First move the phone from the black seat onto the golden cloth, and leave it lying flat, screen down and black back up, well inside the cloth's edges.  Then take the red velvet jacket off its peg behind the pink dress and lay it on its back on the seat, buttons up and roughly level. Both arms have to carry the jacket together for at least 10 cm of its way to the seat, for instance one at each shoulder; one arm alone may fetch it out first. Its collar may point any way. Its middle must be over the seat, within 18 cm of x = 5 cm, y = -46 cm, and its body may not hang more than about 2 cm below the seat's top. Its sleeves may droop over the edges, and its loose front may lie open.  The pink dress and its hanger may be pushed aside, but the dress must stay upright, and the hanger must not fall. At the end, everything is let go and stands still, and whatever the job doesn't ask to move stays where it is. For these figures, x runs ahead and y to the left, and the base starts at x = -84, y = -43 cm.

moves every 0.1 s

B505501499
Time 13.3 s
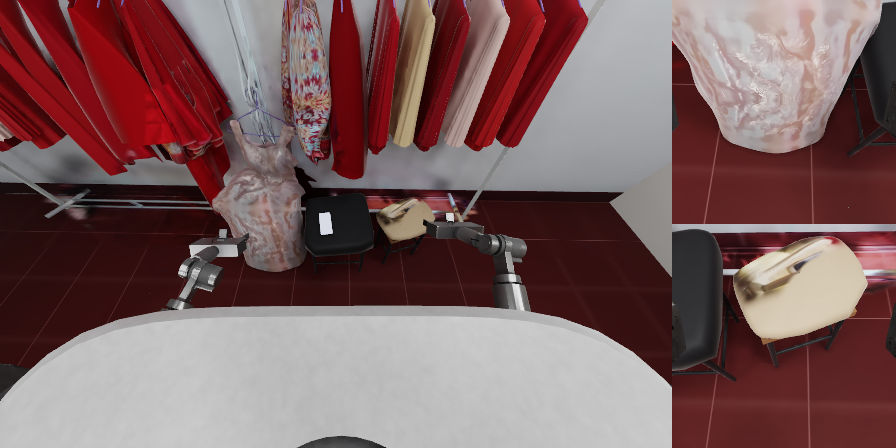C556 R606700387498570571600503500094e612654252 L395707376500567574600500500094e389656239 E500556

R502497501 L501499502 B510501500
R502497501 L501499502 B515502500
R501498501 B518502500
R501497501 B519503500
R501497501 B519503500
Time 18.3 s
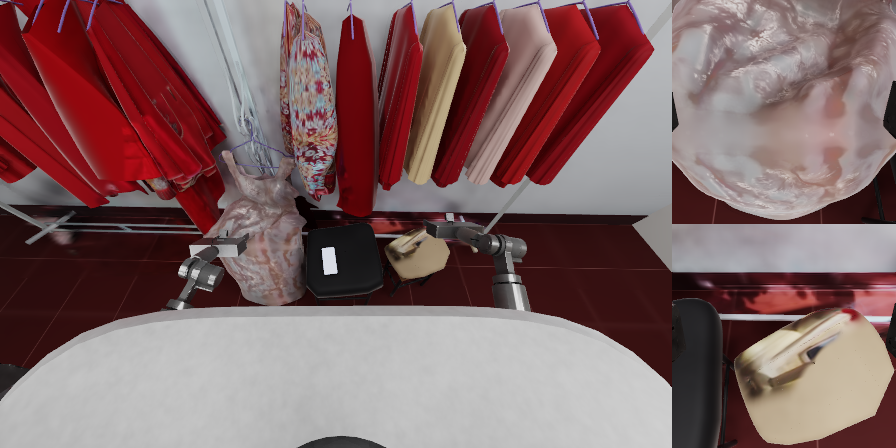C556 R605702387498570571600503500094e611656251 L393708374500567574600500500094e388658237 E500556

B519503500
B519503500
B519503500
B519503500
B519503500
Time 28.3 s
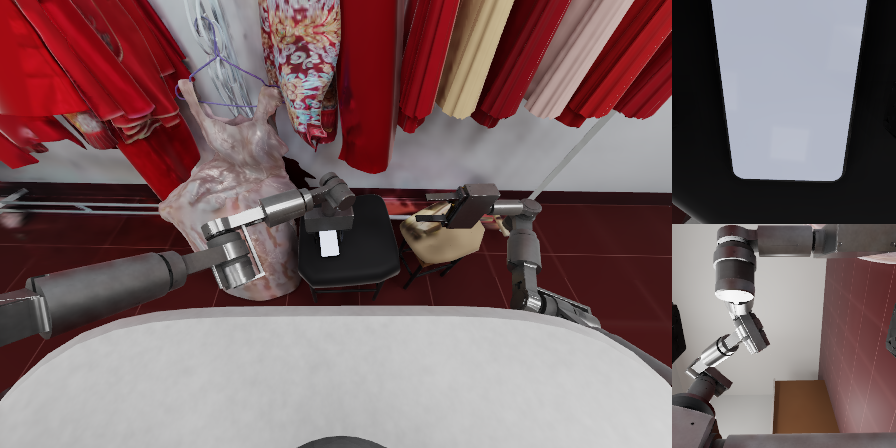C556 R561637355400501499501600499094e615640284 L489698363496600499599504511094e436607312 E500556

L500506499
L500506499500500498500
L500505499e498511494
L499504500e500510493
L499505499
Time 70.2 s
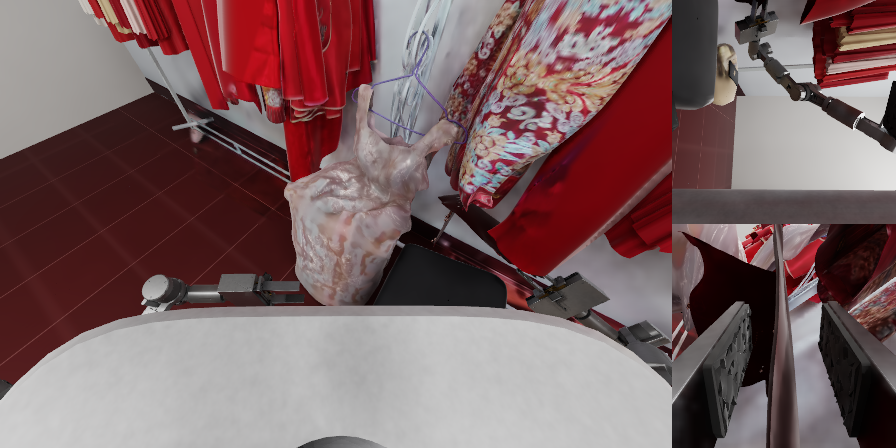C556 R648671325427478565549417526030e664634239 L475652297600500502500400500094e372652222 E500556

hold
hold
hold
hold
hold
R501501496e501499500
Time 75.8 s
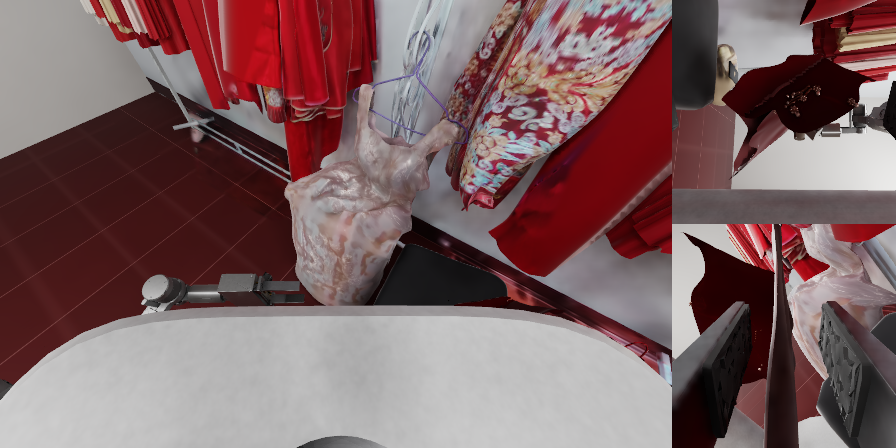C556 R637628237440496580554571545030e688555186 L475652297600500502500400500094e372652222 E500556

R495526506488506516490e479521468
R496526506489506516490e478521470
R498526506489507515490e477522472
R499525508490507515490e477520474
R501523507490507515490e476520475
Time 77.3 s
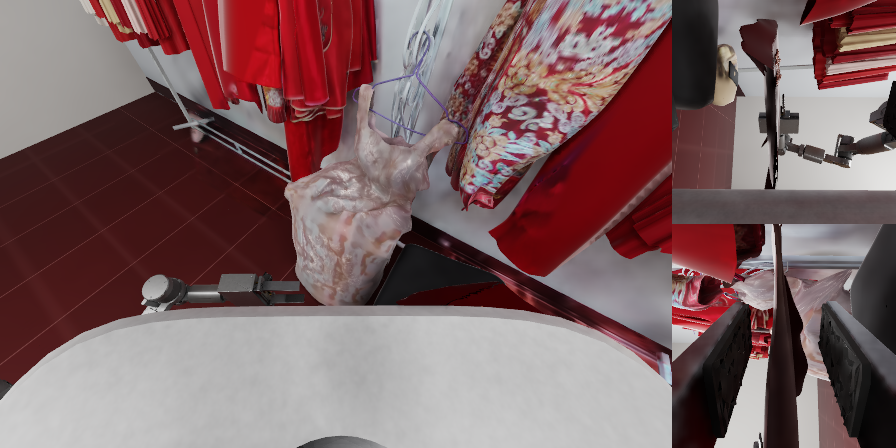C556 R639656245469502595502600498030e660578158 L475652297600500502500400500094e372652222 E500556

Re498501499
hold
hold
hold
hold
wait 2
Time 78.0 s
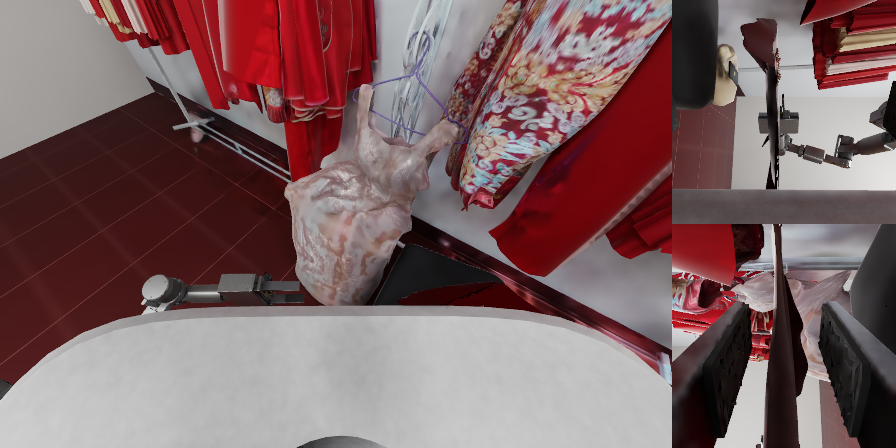C556 R639656245470502595501600498030e660578158 L475652297600500502500400500094e373652221 E500556

L508505497e505502499
L528516489498501500500e518505494
L553525476495502501500e534508488
L574528464495502501500e547509482
L589522455497502501500e557507478
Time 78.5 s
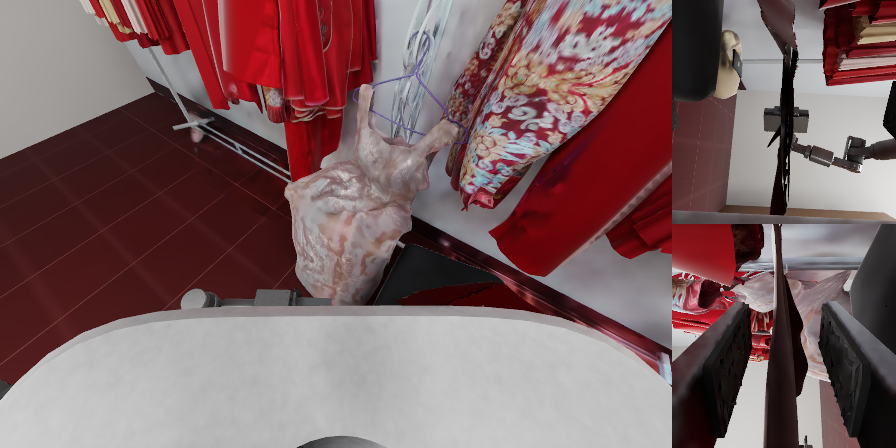C556 R639656245470502595500600498030e660578158 L500662286600502499502400505094e387655217 E500556

L597510451499503500500e562504478
L595496452502503499500e562500481
L583485459504503498500e555496483
L564481469504502498500e544495488
L539485482503500498500e526496492
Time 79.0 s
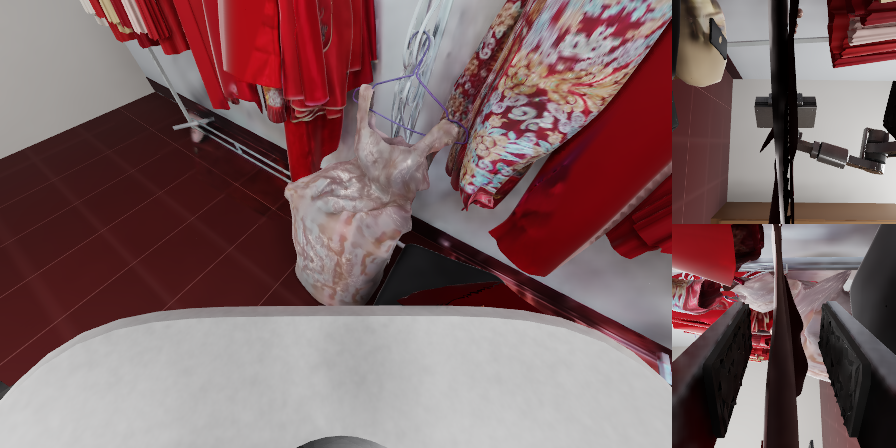C556 R639656245470502595500600498030e660578158 L542657266600499495499400500094e414654209 E500556

L515494493e510498496
L503500499
hold
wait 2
L516500501e508501508
L551500499499500500500e524502524
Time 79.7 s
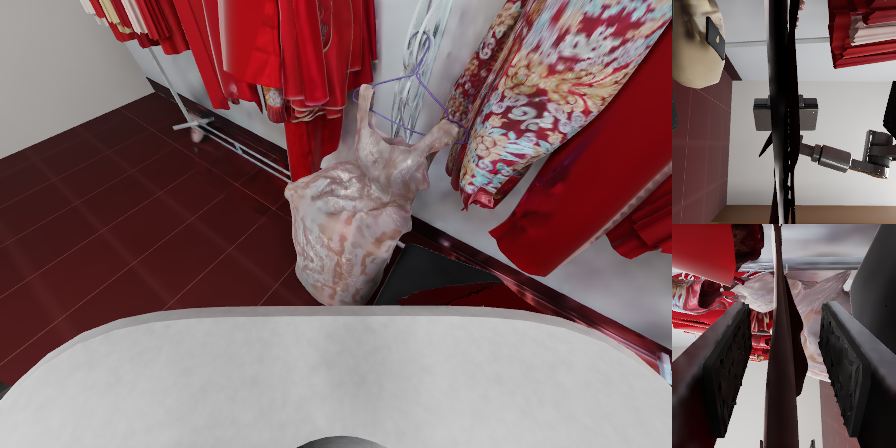C556 R639656245470502595500600498030e660578158 L550658265600499496499400501094e418654210 E500556

L575498496e536501536
L561498495501500500500e530499530
L526498498e514499514
L505499500
hold
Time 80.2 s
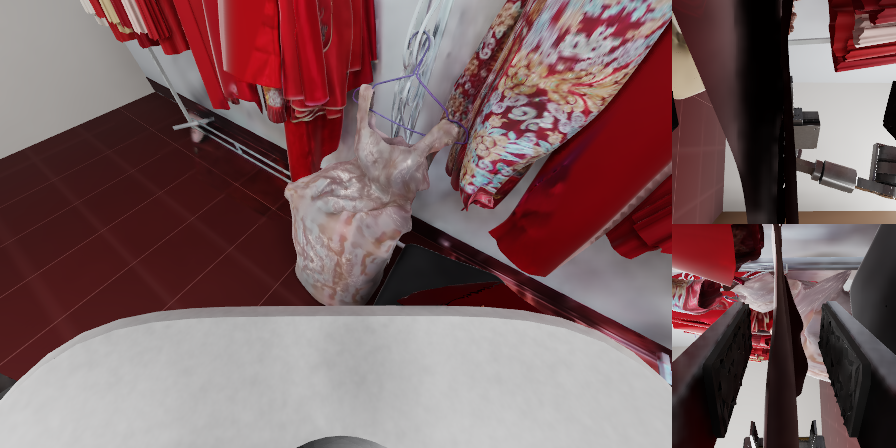C556 R639656245470502595500600498030e660578158 L569656263600499495499400500094e428654219 E500556

hold
hold
L500500500500500500460
L500500500500500500460
L500501500500500500460
L500500500500500500460
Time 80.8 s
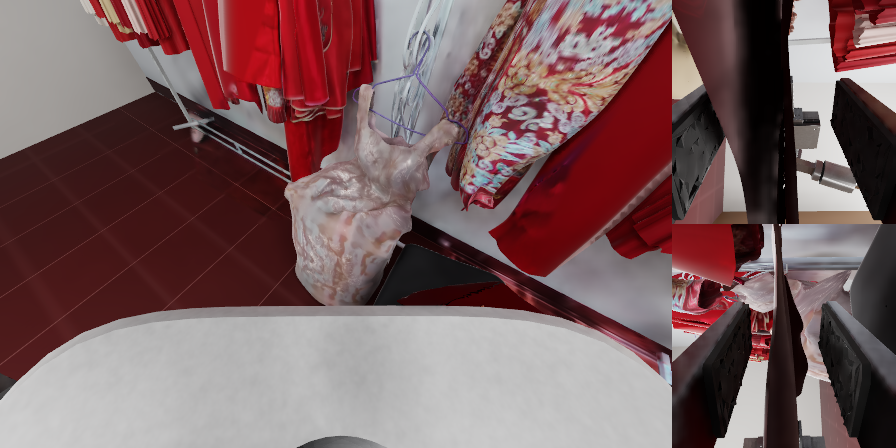C556 R639656245470502595500600498030e660578158 L569657263600499495499400500038e428654220 E500556

L500500500500500500472
L500501500500500500487
L500500500501500500488
L500500500501500500488
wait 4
R499504505 L499504505
R498507510 L498507509
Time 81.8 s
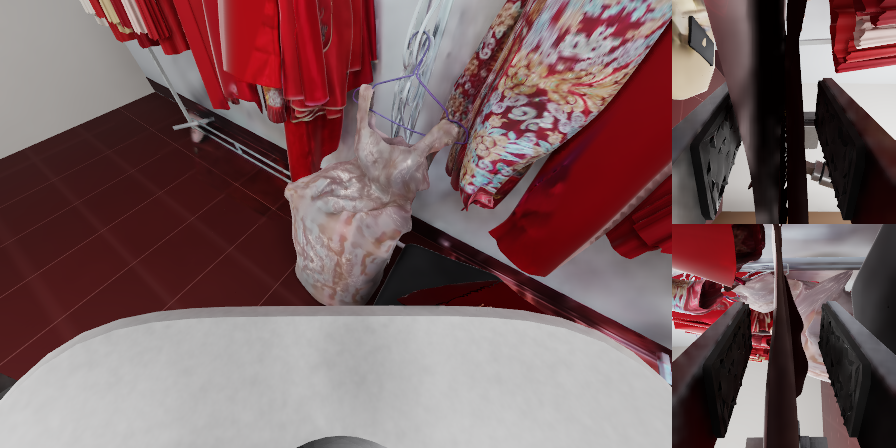C556 R639657246470502595500600498030e660579158 L569658265600499495499400501030e428654221 E500556

R498508512500499500490 L498508510
R498508512 L498509510
R498508512 L498508510
R499507509 L499506509
R499507509 L499507509
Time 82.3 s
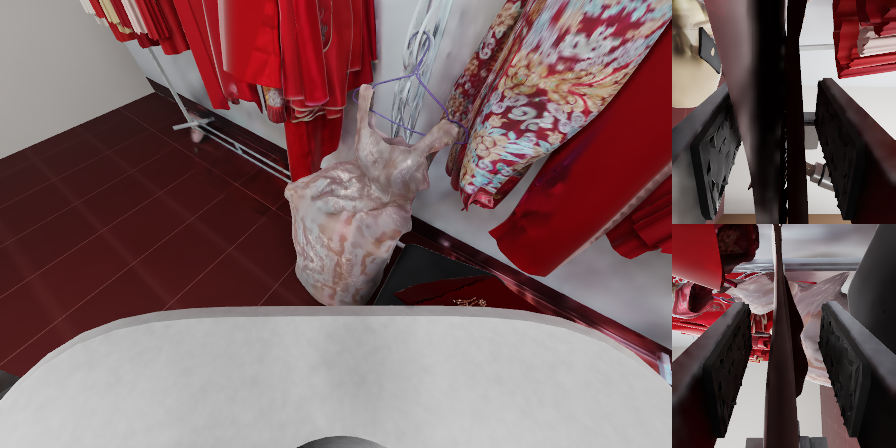C556 R638661252469502595500600498030e660584159 L568662270600499496499400501030e427654226 E500556

R498508511500499500490 L498508510500499500490
R498508512 L498508510e493503513
R498508512 L498508510e493503516
R498508512 L498508511
R499506509 L499507508
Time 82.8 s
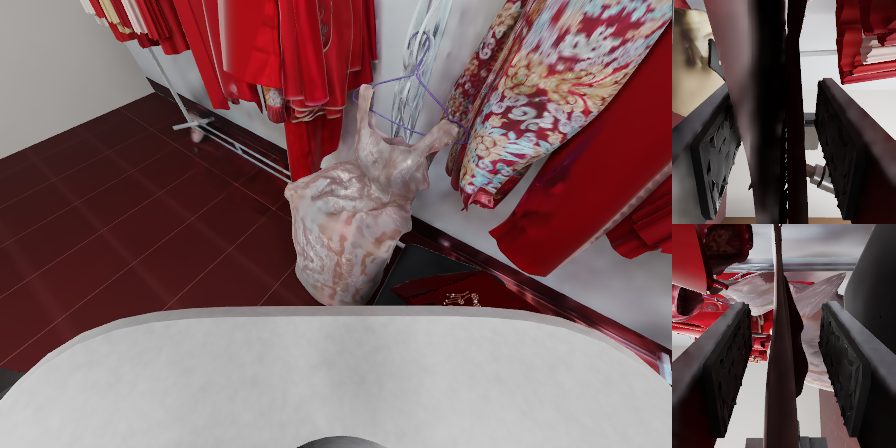C556 R637665257469502595500600498030e660589161 L567666275600499497499400501030e425655232 E500556

R499506509500499500490 L498507508
R499508511 L498508509500499500490
R498509512 L498508510e495501513
R498508512 L498508510e494501516
R498508512 L498508511
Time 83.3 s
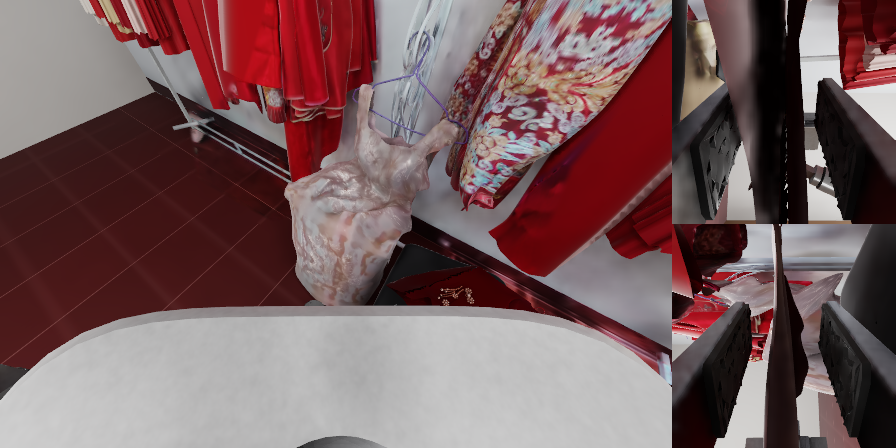C556 R636669263468502595501600498030e660593164 L566670280600499498499400501030e425655237 E500556

R499507510501499500490 L499506509
R499506510 L499506508
R498507511 L498508509500499500490
R498508511 L498508509e495500513
R498507510 L498508509e494500517
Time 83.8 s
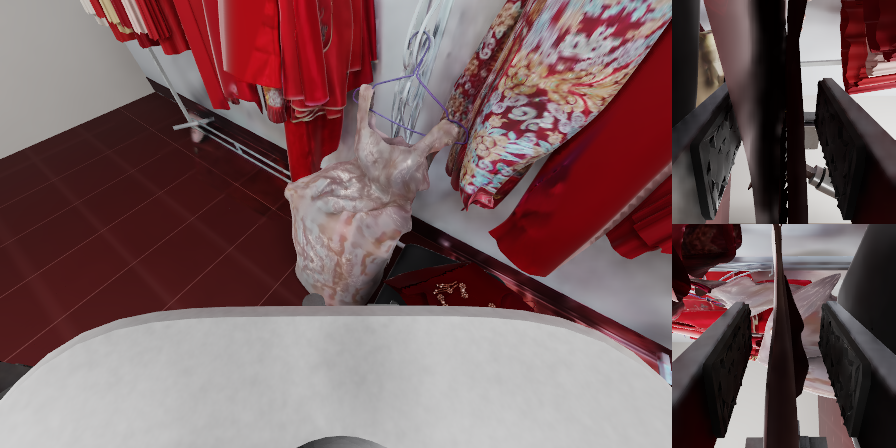C556 R636673268467501594501600499030e660598166 L565674285600499499499400500030e425655241 E500556

R499507510 L498507509
R499506509500499500490 L499505508
R499504507 L499504506
R499504506 L499504505
R499505506 L499505505e495500511
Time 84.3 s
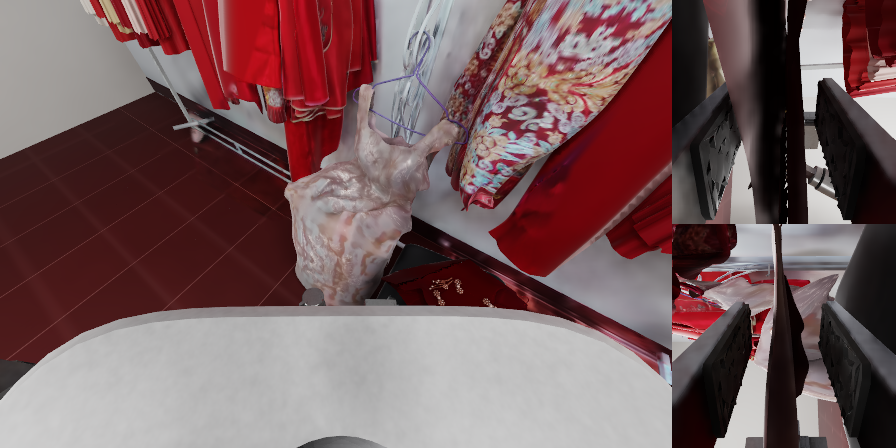C556 R635675272466501594501600499030e660602168 L564676289600499499499400500030e425654245 E500556

R499504506 L499504504500499500490e494500512
R499503505 L499504504
R499503505 L499504504
R499503504 L500503504
R500503504 L500503503
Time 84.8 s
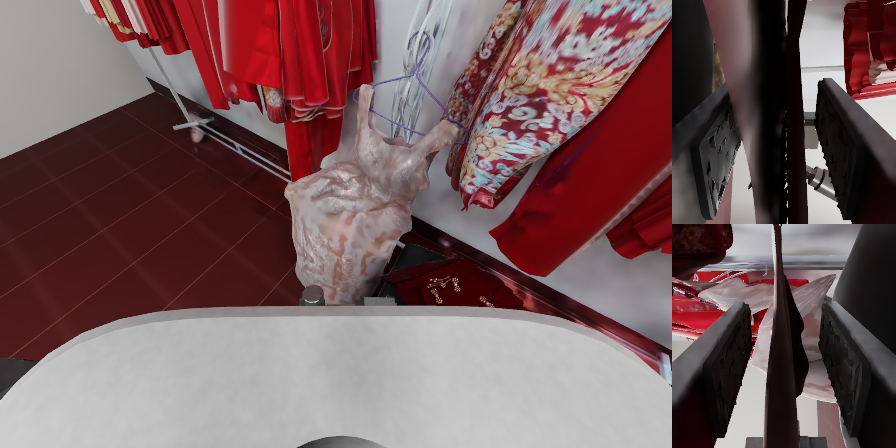C556 R635677275466502594501600498030e659604170 L564678290600499500499400501030e424654248 E500556

R500503504 L500503502e496500508
R499503503 L499502502e495500509
R500502502 L499502503
R500502502 L500502502
R500502503 L500502502
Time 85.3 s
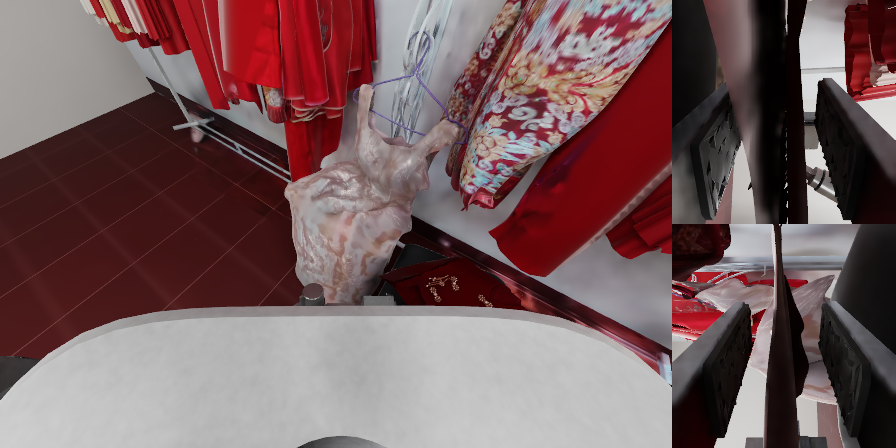C556 R634678276466502594500600498030e659605171 L563679292600499500499400501030e423654251 E500556

R499502503 L499502502
R499502503500499500490 L499502502
R500502502 L500502502e496500507
R500502502 L500502502e496500508
R499502503 L499502502
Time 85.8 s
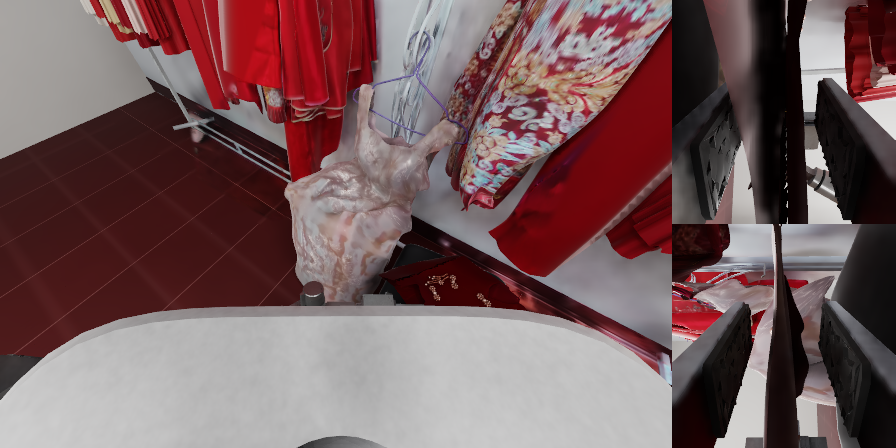C556 R634679278466502594501600499030e659606171 L563680293600499500499400500030e423653253 E500556

R499502503 L499502502
R500502502 L500502502
R500501501
hold
hold
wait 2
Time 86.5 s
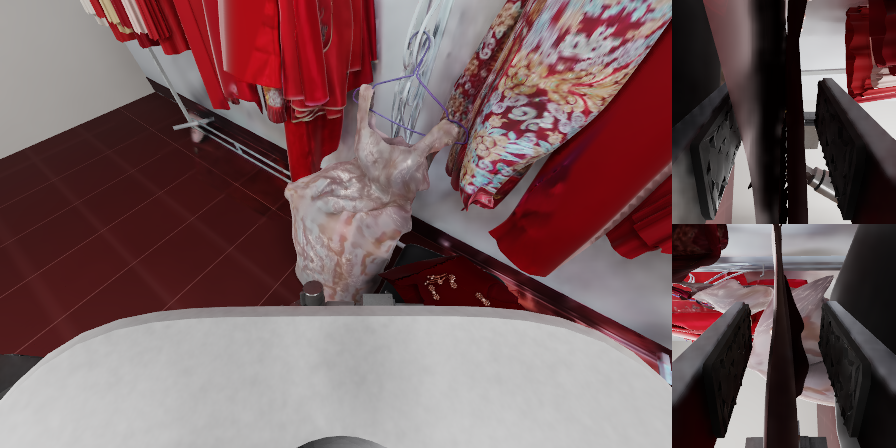C556 R634680278465502594500600498030e659607172 L563681294600499500499400501030e423653254 E500556

L500501500500500501540
L500501500500500501540
L500500500499499500540
L500500501499499500526
L500501500499500500513
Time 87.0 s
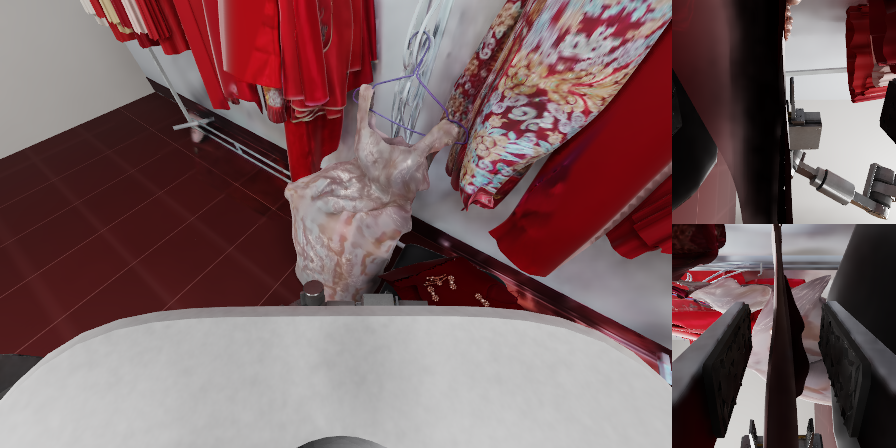C556 R634680278465502594501600498030e659607172 L563680294600499500499400499092e423653254 E500556

hold
hold
hold
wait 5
L490502501e491502499
L467504504e470507495
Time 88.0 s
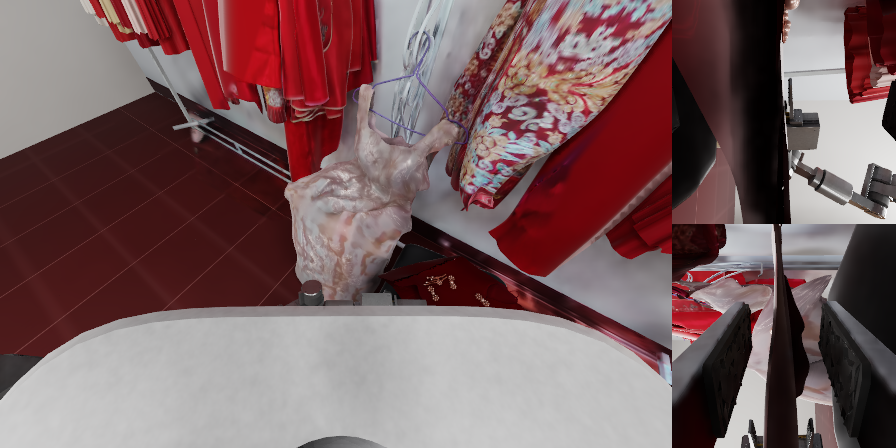C556 R634680278465502594501600498030e659607172 L560680295600499500499400499093e419654253 E500556

L442506504e448509491
L430504501e435508489
L435500498e439504489
L456499497e458501492
L482500497e482500497
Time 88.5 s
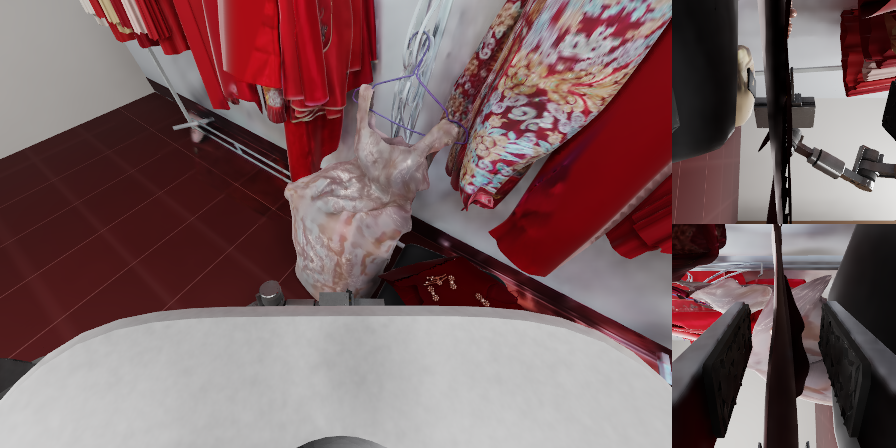C556 R634680278465502594501600498030e659607172 L532681295600500500500400499093e395656249 E500556

L496501499
hold
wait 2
R500507500498500497490
R500513500496500494490
R500509500497500495490
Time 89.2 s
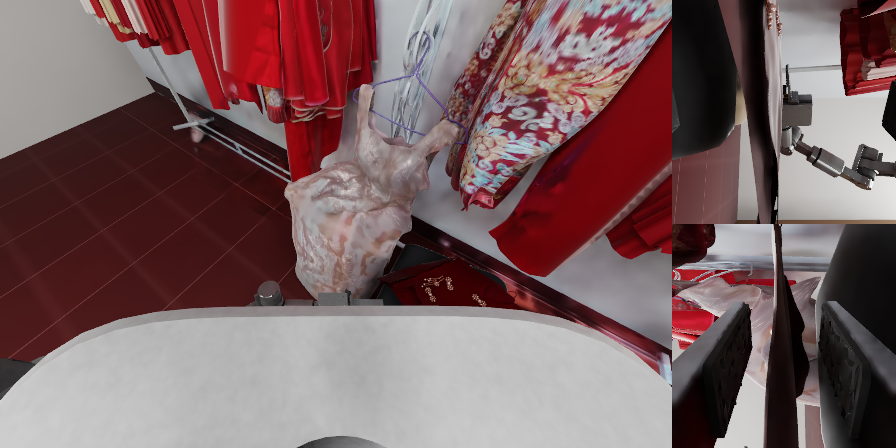C556 R634683278466506594506600495030e659607172 L532681295600500500500400499093e394656249 E500556

R500509500497499495490
R500513500496499493490
R500509500498500495490
R500505500496500499514
R500505500493501501507
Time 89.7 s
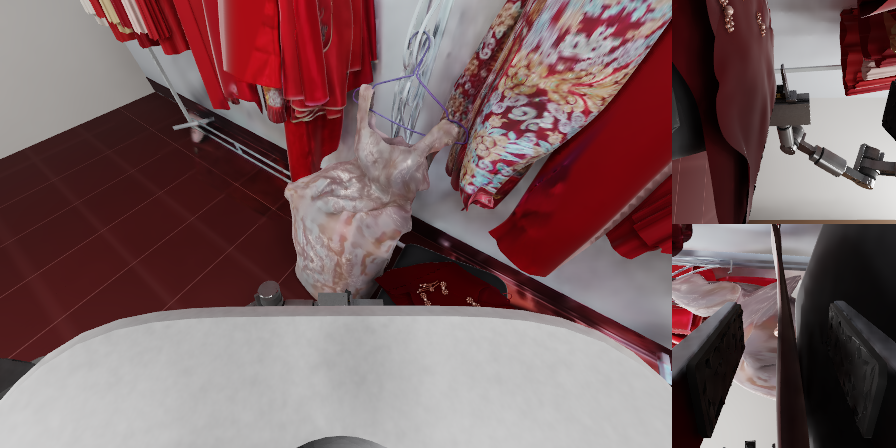C556 R634687279466515593511599488038e661604171 L532681295600500500500400499093e394656249 E500556

R500506499493501499518
R500506499493500499516
R501506499492500499525
R501506499492500499519
R500506499493500499524
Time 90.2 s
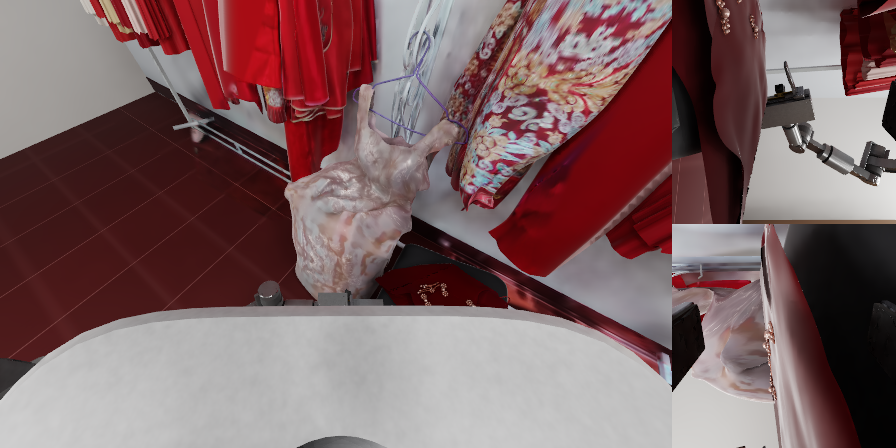C556 R634690278467527590510596475082e665597171 L532681295600500500500400499093e394656249 E500556

R500506500493500499519
R501506498489500497506
R502505496486500494500
R502505495485500493500
R502505496485499494500
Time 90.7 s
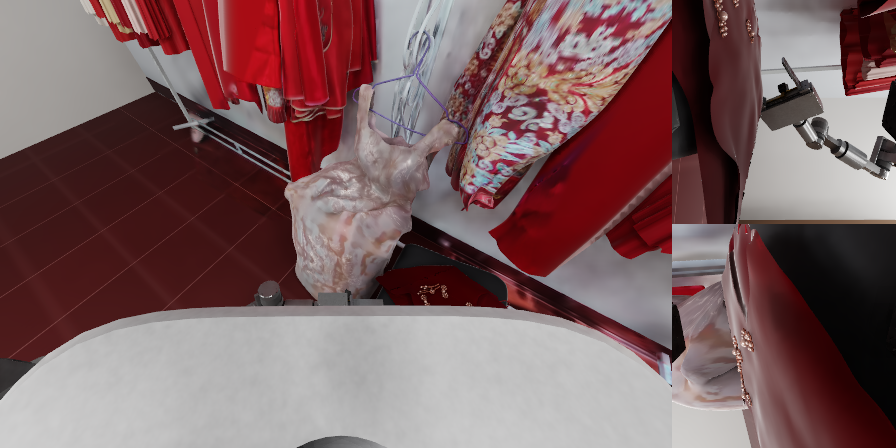C556 R634693277470549582516587453094e673586173 L532681295600500500500400499093e394656249 E500556

R502505496486499494500
R502505496486499493500
R501504495485499494500
R503505495485499494500
R504503492492499496500
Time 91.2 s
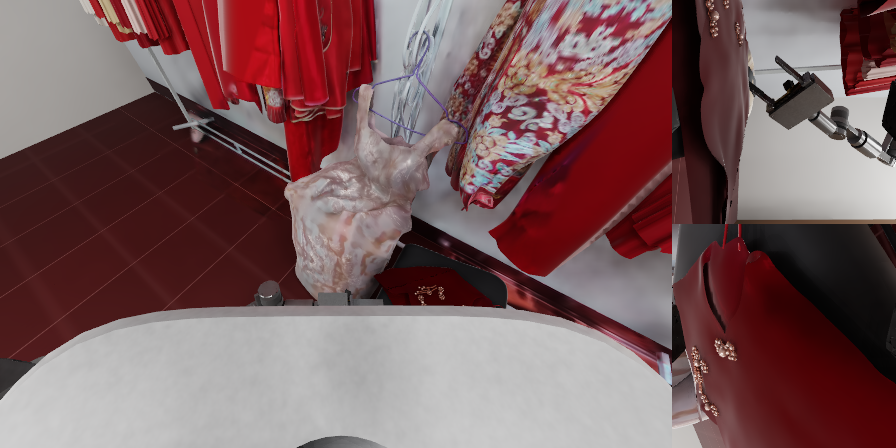C556 R635694275475570567523571434094e681575180 L532681295600500500500400499093e394656249 E500556

R505500488498499498500
R506500485
R505497487
R504493489
R504491489
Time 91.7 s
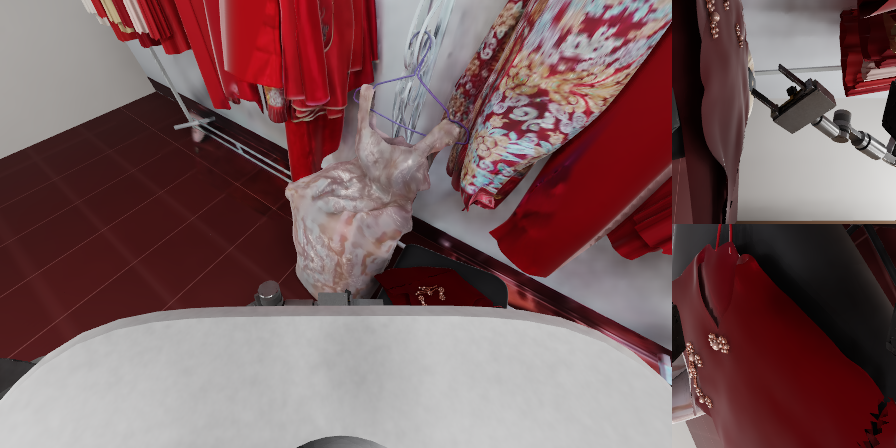C556 R638692269476571566524570433094e681569178 L532681295600500500500400499093e394656249 E500556

R505491489
R504491489
R502496493
R502496493
R504492491
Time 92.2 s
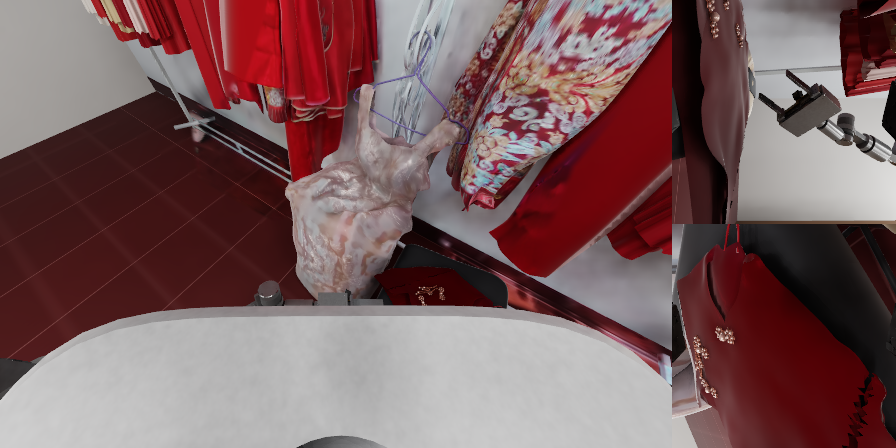C556 R640687265476571566524570433094e681563177 L532681295600500500500400499093e394656249 E500556

R504491489
R504491490
R504491489
R502496493
R501500497
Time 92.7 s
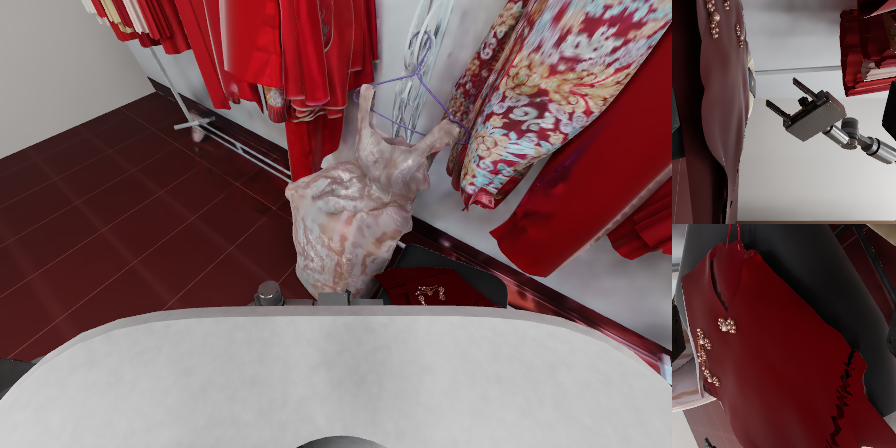C556 R641683261476572565524570432094e680556176 L532681295600500500500400499093e394656249 E500556

hold
hold
hold
hold
hold
hold
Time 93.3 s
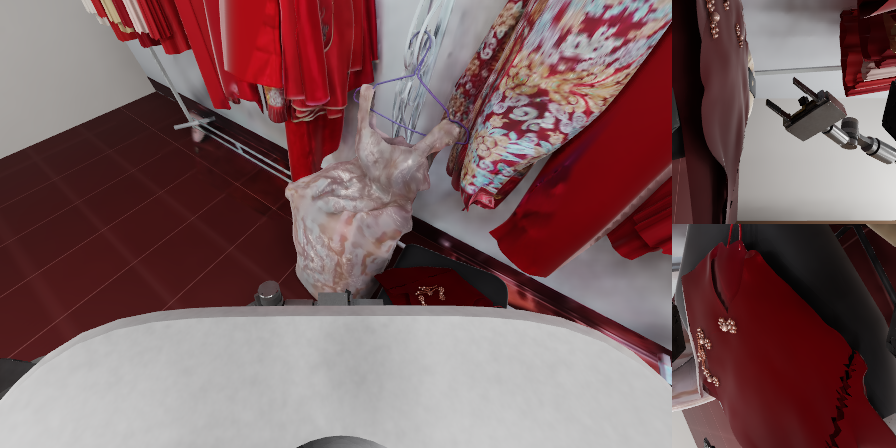C556 R641683261476572566525570433094e680556176 L532681295600500500500400499093e394656249 E500556

hold
hold
hold
hold
hold
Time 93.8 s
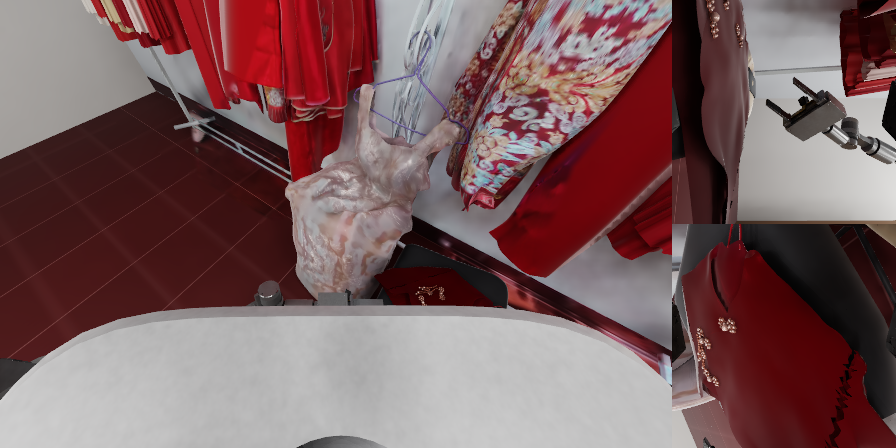C556 R641683261476572566525570433094e680556176 L532681295600500500500400499093e394656249 E500556

hold
hold
hold
hold
hold
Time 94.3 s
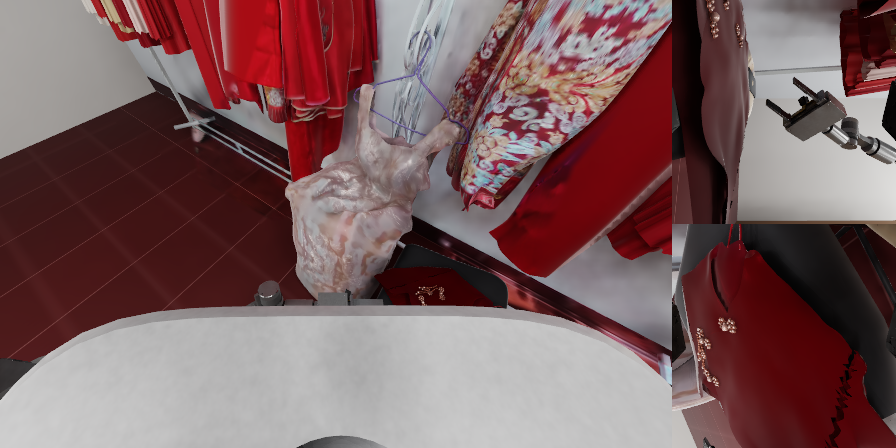C556 R641683261476572566525570433094e680556176 L532681295600500500500400499093e394656249 E500556

done
